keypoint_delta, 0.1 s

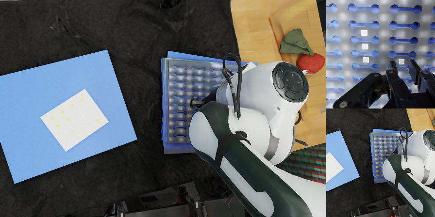R 294 656 64, 0 100 0, -100 0 -4, 21. Camera 720, 26 96 8, 97 -26 0

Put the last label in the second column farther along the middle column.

R500504500504501499495501499
